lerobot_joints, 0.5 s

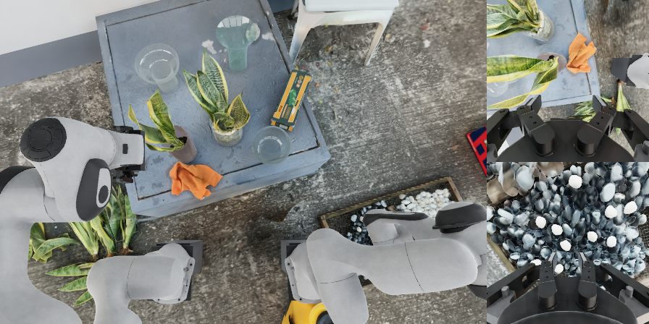R joints -75 52 -1 -140 -2 191 -21, 94 -642 119, -1 2 -100, -99 12 2, 38. L joints 0 -53 -1 -147 1 106 44, 325 278 721, 20 2 -98, -98 -1 -20, 85. Camera 127 -37 1394, 26 2 -97, -1 -100 -2
{"right_j1.pos": -74.6, "right_j2.pos": 52.4, "right_j3.pos": -1.0, "right_j4.pos": -140.3, "right_j5.pos": -2.1, "right_j6.pos": 191.1, "right_j7.pos": -21.4, "right_grip.pos": 45, "left_j1.pos": 0.3, "left_j2.pos": -52.5, "left_j3.pos": -0.6, "left_j4.pos": -146.7, "left_j5.pos": 0.9, "left_j6.pos": 105.8, "left_j7.pos": 43.9, "left_grip.pos": 100}

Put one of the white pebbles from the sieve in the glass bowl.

{"right_j1.pos": -75.1, "right_j2.pos": 59.1, "right_j3.pos": -1.2, "right_j4.pos": -135.1, "right_j5.pos": -3.8, "right_j6.pos": 194.1, "right_j7.pos": -23.2, "right_grip.pos": 45, "left_j1.pos": 0.3, "left_j2.pos": -52.5, "left_j3.pos": -0.6, "left_j4.pos": -146.7, "left_j5.pos": 0.9, "left_j6.pos": 105.8, "left_j7.pos": 43.9, "left_grip.pos": 100}
